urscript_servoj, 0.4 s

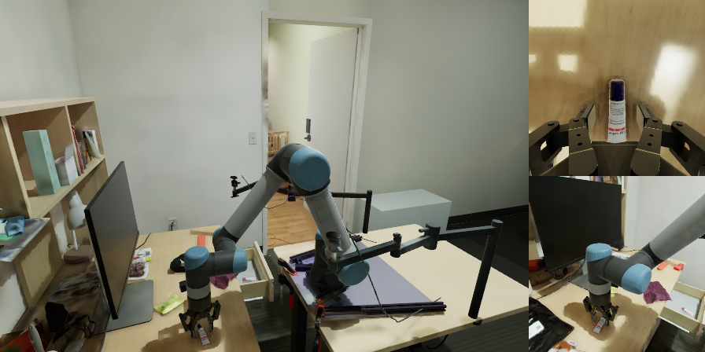R joints -182 -64 115 -141 -90 76, 534 119 25, 0 0 -100, -98 -21 -1, 48. Camera 556 931 813, -27 -91 -30, -96 29 0
servoj([-3.1713, -1.1231, 2.0148, -2.4646, -1.5685, 1.3262])
rq_move(111)

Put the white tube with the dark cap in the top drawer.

servoj([-3.1712, -1.1224, 2.0165, -2.4652, -1.5685, 1.3275])
rq_move(231)
